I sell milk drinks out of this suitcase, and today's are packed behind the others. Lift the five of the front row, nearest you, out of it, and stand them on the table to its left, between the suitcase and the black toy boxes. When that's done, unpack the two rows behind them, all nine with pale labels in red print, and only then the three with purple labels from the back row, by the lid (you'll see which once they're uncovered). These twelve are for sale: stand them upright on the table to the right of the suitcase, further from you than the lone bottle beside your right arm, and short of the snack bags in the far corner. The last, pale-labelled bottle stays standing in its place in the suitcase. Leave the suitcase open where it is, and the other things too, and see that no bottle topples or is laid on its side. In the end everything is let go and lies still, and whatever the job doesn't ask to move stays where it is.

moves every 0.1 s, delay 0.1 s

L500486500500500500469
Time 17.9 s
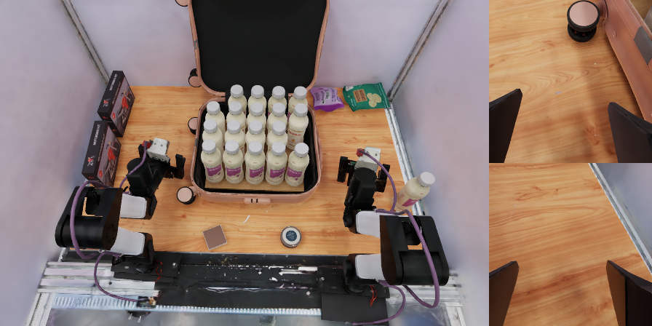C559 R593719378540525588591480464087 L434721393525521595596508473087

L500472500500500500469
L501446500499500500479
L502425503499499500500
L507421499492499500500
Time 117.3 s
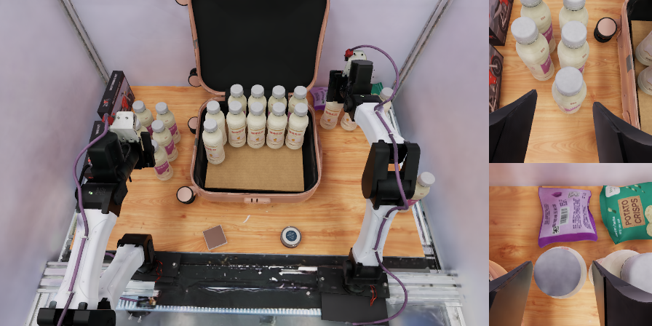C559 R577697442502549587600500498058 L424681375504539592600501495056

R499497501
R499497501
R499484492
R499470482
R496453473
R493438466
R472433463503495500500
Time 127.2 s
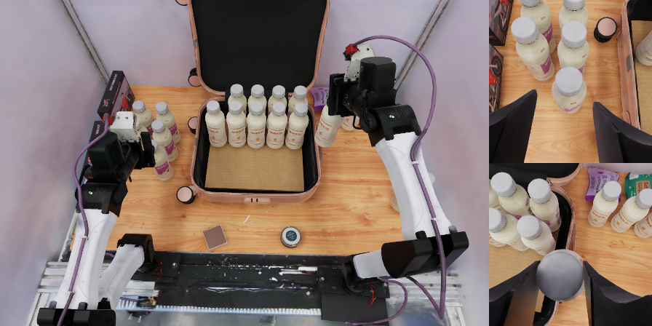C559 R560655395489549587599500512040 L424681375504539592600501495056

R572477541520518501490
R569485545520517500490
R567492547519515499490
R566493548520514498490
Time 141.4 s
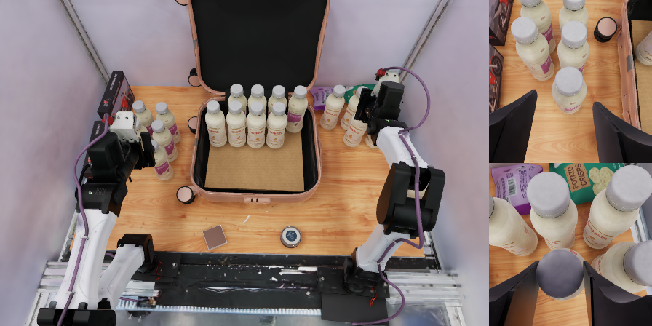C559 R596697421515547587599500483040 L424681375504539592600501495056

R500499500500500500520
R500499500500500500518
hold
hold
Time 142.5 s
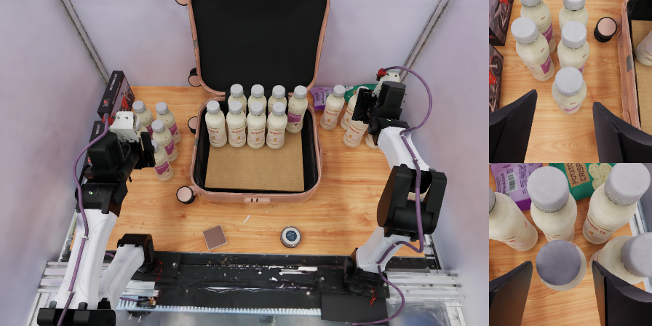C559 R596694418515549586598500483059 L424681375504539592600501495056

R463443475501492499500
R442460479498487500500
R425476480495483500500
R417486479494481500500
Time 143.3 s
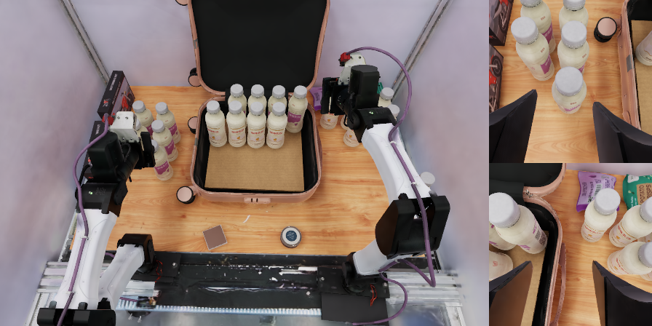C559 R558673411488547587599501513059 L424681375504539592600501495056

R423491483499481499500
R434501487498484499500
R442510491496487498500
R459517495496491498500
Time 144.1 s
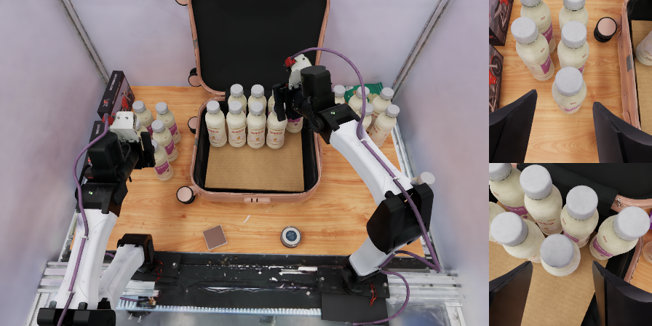C559 R525673406465548580592501539059 L424681375504539592600501495056

R497501499
R497500499
R497500499
R497500499
R498500499
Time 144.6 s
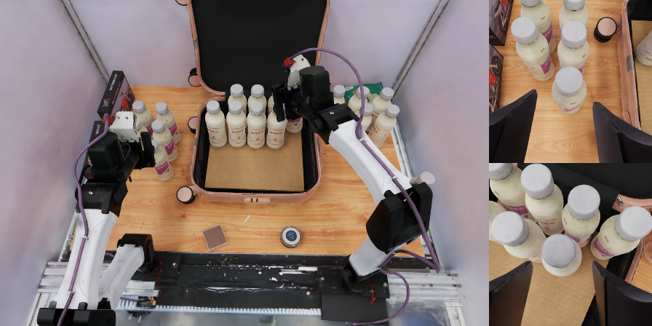C559 R524673406465549580592501540059 L424681375504539592600501495056

hold
hold
hold
hold
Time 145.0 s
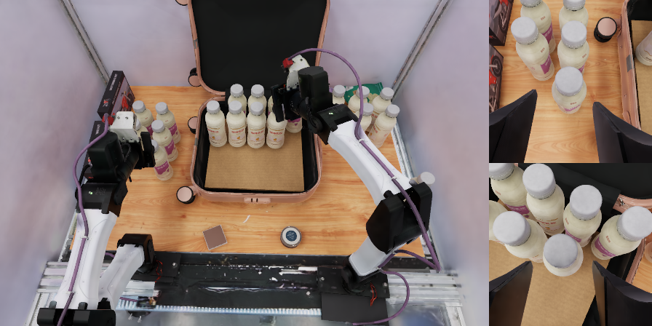C559 R524673406465549580592500540059 L424681375504539592600501495056

hold
R498508504
R496516509
R494524514
R493532516
R494532513
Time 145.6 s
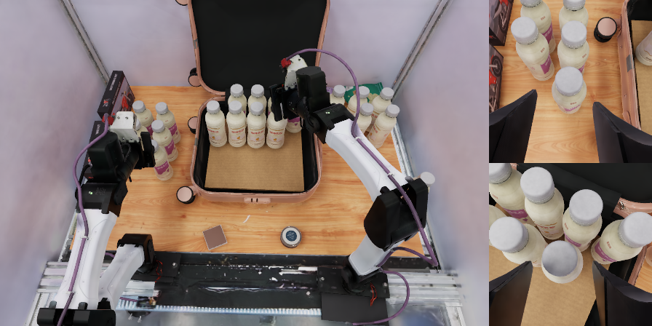C559 R523675409465548581592500540059 L424681375504539592600501495056

R496529509
R497518505
R499511502
R500508500
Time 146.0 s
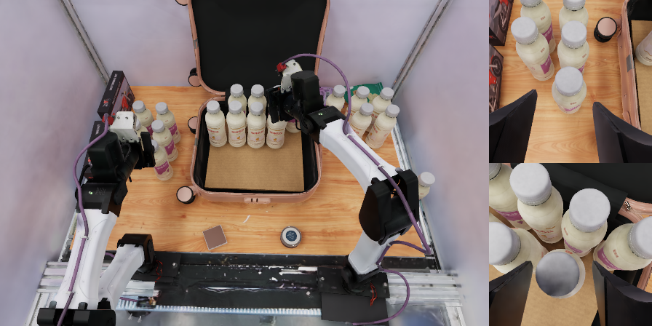C559 R522681412465548580592500540059 L424681375504539592600501495056

R500509498
R501510497
R501511497
R501510497
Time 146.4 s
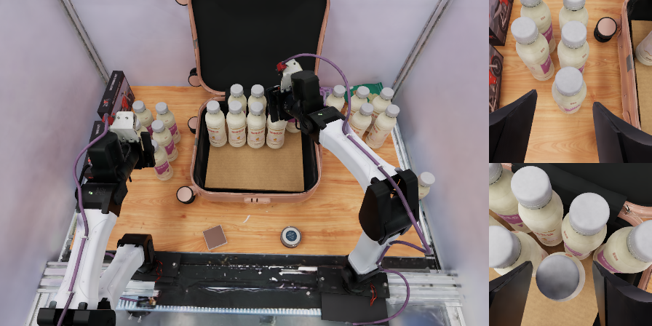C559 R521682413465548581592500540059 L424681375504539592600501495056

R500505498
hold
hold
hold
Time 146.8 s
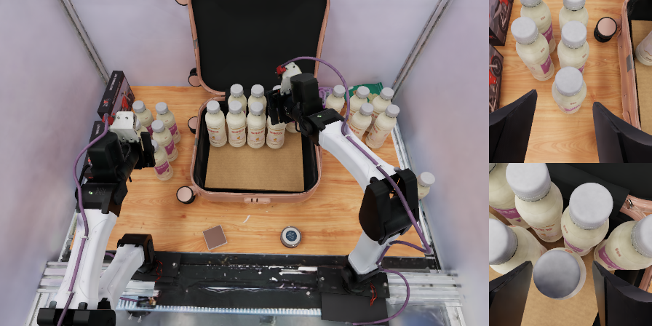C559 R522684412465549580592500540059 L424681375504539592600501495056

hold
hold
R500499499500500501465
R500500499500500501465
R500500499500500501476
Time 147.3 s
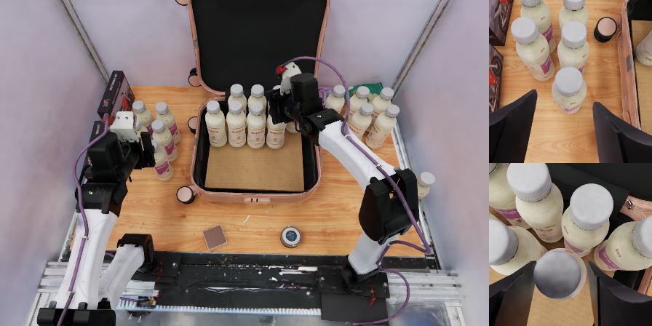C559 R521684412465549580592500540044 L424681375504539592600501495056

R501500499500500500486
R501500499500500500486
R501500499500500500486
R500477501504500502490
R500454503508500504490
R501425502511500505490
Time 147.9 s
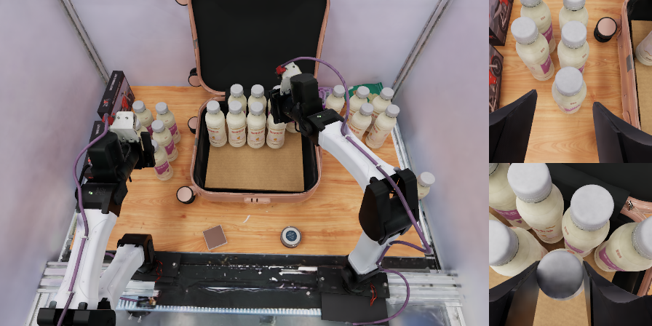C559 R521684412465548580592500540039 L424681375504539592600501495056

R502396502513501506490
R508374502517502508490
R512363503521503509490
R527385498518505507490
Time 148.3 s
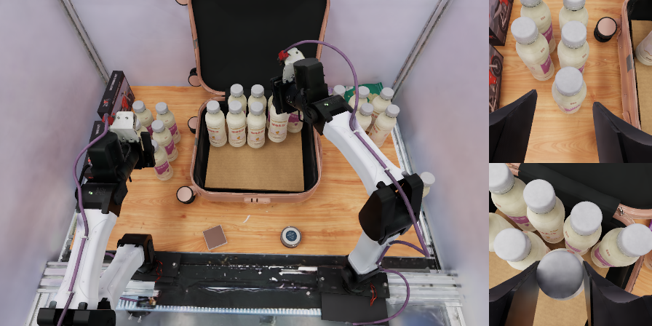C559 R522667411465547581592500540039 L424681375504539592600501495056

R541413491511508505490
R561439491507513503490
R573448490506516502490
R581451496509518503490
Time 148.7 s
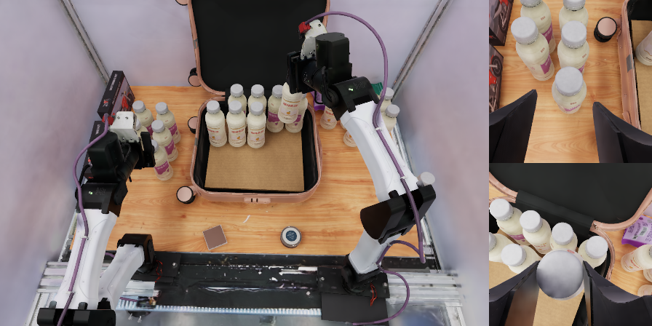C559 R533651411471544585595500532039 L424681375504539592600501495056

R585446500514520503490
R580448508519519503490
R572456513520517503490
R556477520520513502490
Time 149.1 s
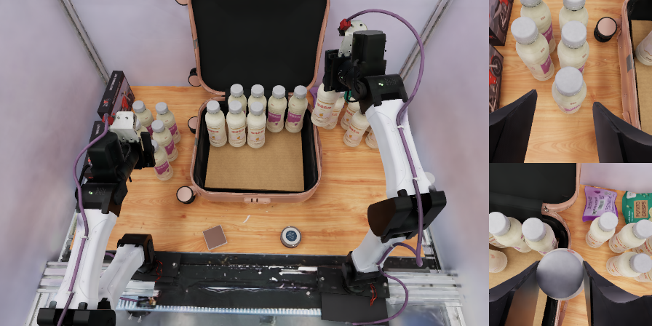C559 R559653412490549587599500512039 L424681375504539592600501495056

R544492528519510501490
R529507533520507501490
R520511536522505501490
R513508537524503500490
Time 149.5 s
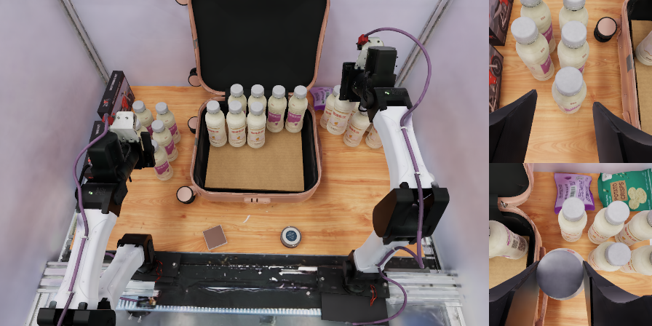C559 R573670416500552585600500500039 L424681375504539592600501495056

R510502537525502500490
R508490536526502500490
R507485535526501500490
R506478531524501500490
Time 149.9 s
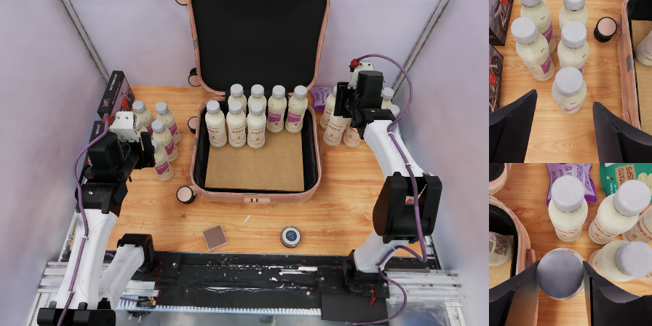C559 R575689419501551586600500499039 L424681375504539592600501495056

R506471527522501500490
R506488519512501500490
R505508511502501500490
R505505510
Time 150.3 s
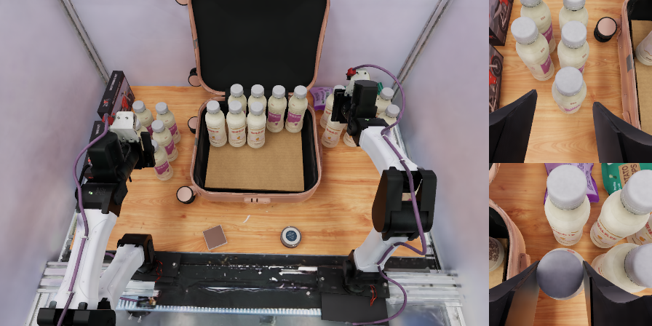C559 R575696421501549587600500499039 L424681375504539592600501495056

R505499510
R505499508
R505499507
R505499507
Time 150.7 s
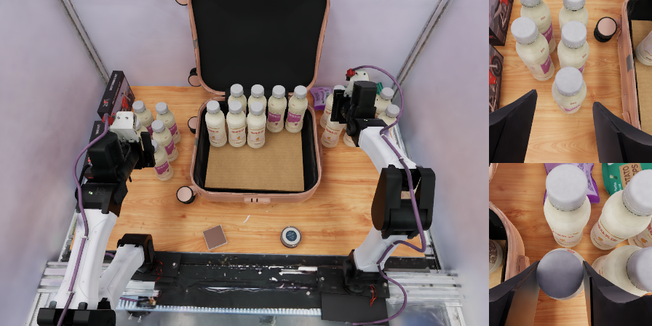C559 R575697422501548588600500499039 L424681375504539592600501495056

R504499505
R502499503
R501499501
hold
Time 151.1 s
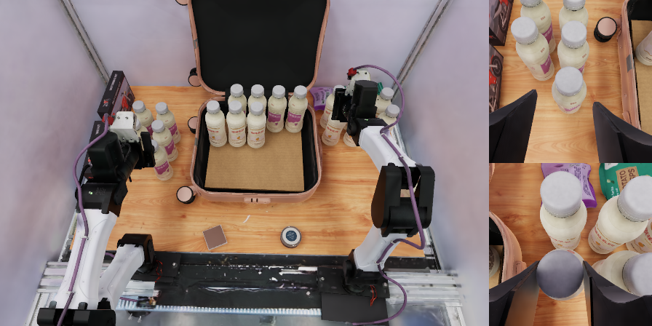C559 R576697423502547588600500498039 L424681375504539592600501495056

hold
hold
R500499499500500500521
R500499499500500500521
R500499499500500500518
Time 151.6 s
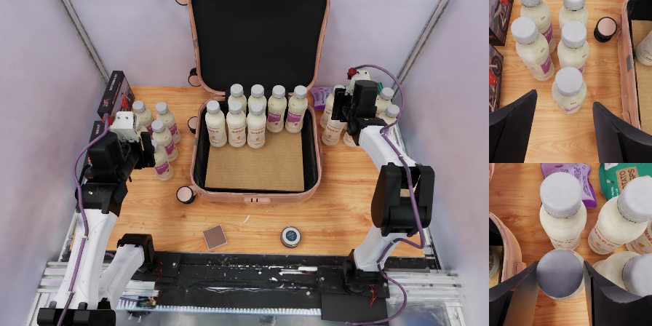C559 R576697423502547588600500498049 L424681375504539592600501495056

hold
hold
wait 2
R499486490
R498472480
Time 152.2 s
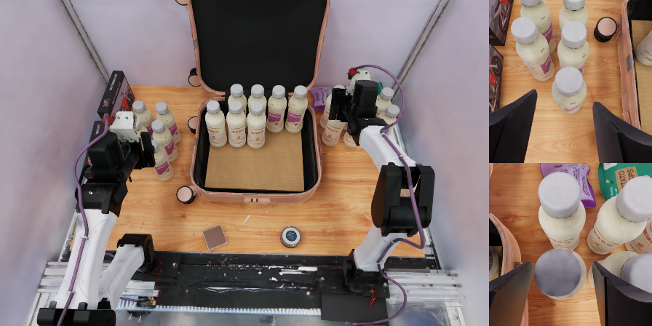C559 R576697423502547588600500498059 L424681375504539592600501495056

R496457472
R493440468502499500500
R472436472503493500500
R453444476501489500500
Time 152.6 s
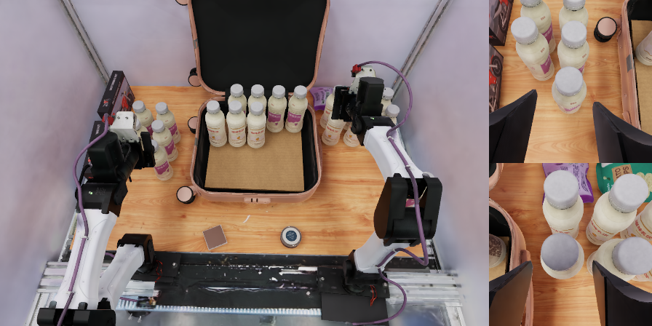C559 R576687417502547588600500498059 L424681375504539592600501495056

R427464478498483500500
R413479478495479500500
R411489478495479499500
R412489480496479499500
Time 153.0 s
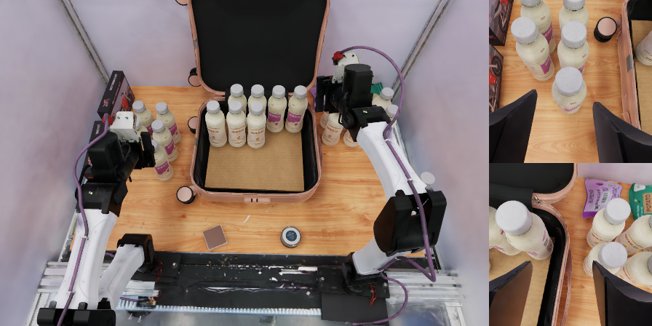C559 R554673413486545588599500516059 L424681375504539592600501495056

R412494484497480499500
R412502487496480499500
R421511489495483498500
R430515491496485498500
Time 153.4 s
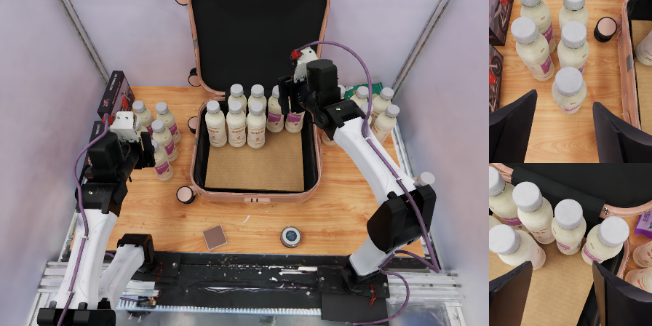C559 R525668408465545582592500539059 L424681375504539592600501495056

R450515494497490498500
R465514498498493499500
R482509500499497499500
R491504501
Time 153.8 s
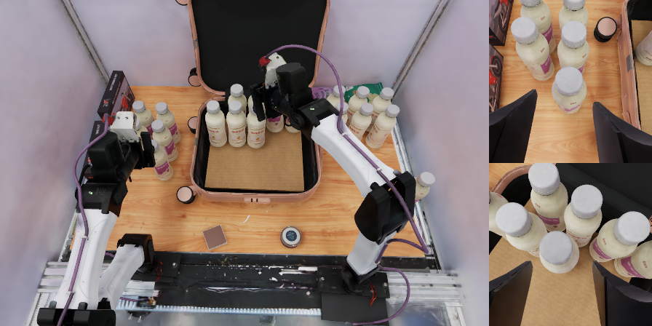C559 R509672407457549576587500549059 L424681375504539592600501495056

R494500500
R494498500
R495499499
R496500500
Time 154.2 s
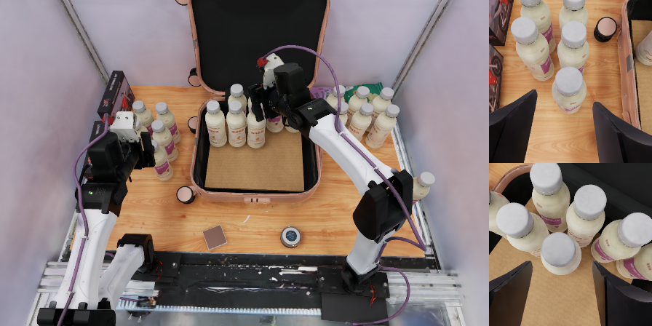C559 R508673407456549575587500550059 L424681375504539592600501495056

R498501500
R500501502
hold
hold
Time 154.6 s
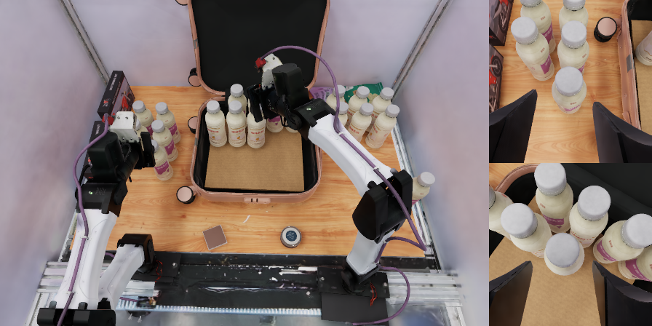C559 R507673406456549575586500550059 L424681375504539592600501495056

hold
hold
hold
hold
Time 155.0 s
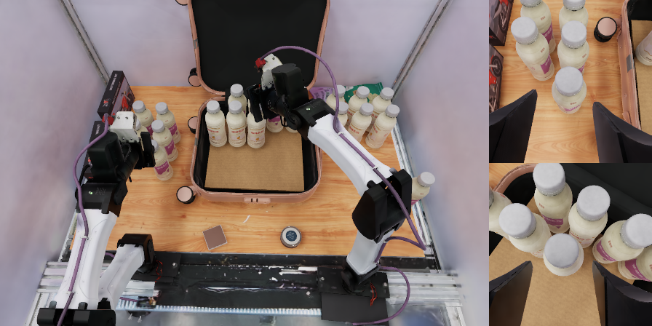C559 R507673407457549576587500550059 L424681375504539592600501495056

hold
hold
hold
R498508503
R495516508
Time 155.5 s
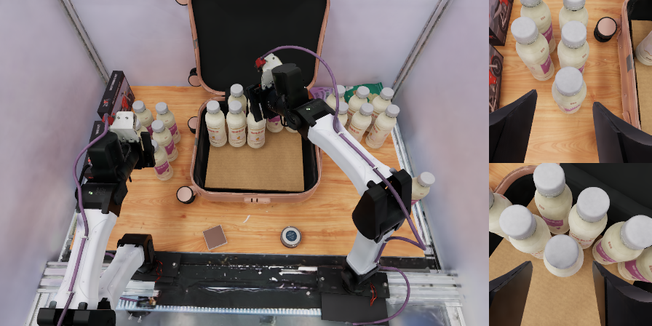C559 R507673407456549576587500550059 L424681375504539592600501495056

R493525512
R492535514
R493536511
R495531508
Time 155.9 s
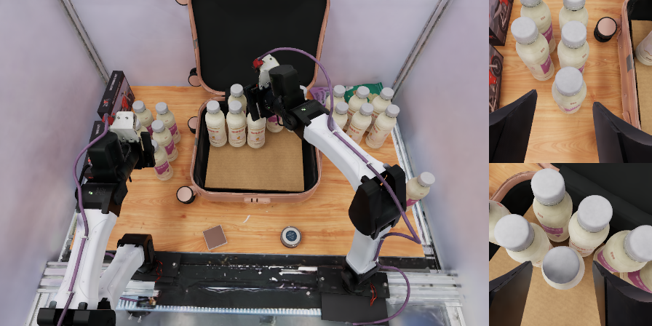C559 R505677411456547576587500550059 L424681375504539592600501495056

R498520504
R499512501
R501510499
R501511498
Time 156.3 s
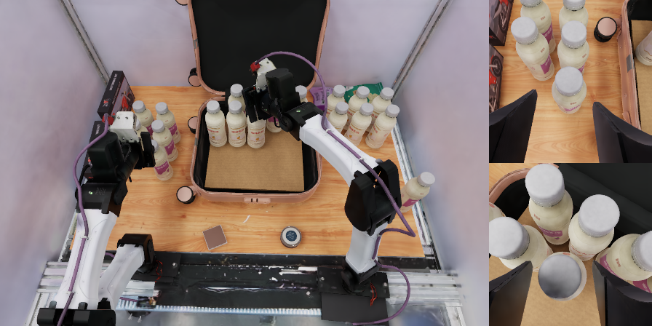C559 R504681413456547577587500550059 L424681375504539592600501495056

R502512497
R502513497
R502511497
R501507498
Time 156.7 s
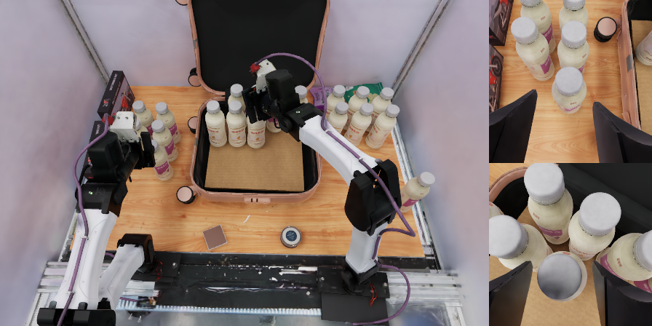C559 R504682413456548576587500550059 L424681375504539592600501495056

R501503499
R501502499
hold
hold
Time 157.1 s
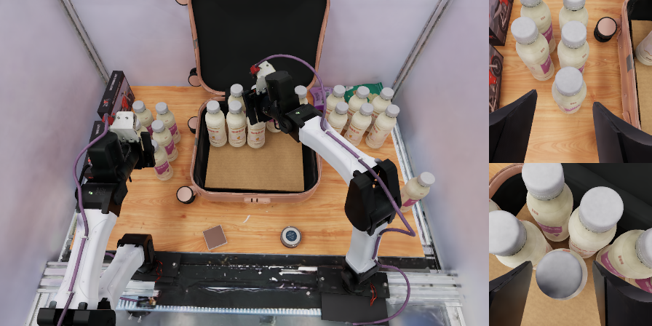C559 R504683412456549576587500550059 L424681375504539592600501495056

hold
hold
R500499500500500500465
R500499500500500500465
R500500500500500500476
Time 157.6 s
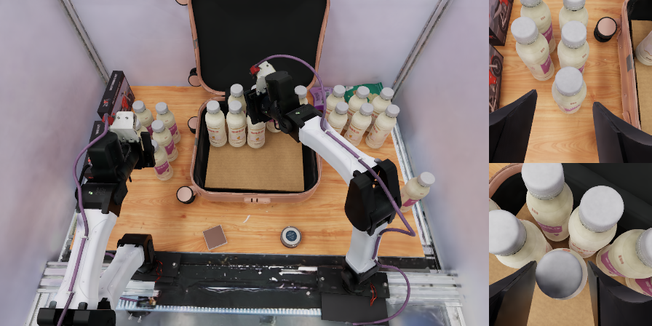C559 R504684412456549576587500550045 L424681375504539592600501495056

R500499500500500500485
R500499500500500500485
R500500500500500500485
R499476502504500503490
R498453504508500505490
R500424503511500506490
R502396502513500508490
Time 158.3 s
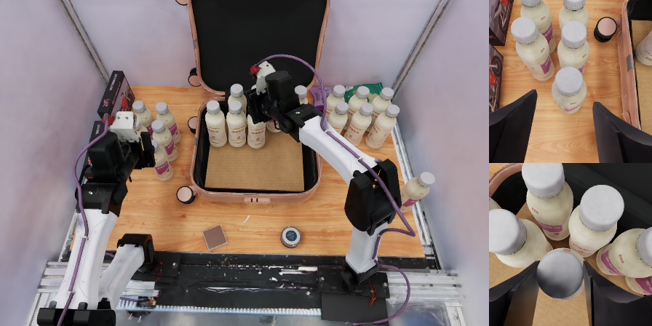C559 R504683412457550575587500550040 L424681375504539592600501495056

R507376502517501510490
R513367501521502512490
R530386494518505510490
R546411489514508507490
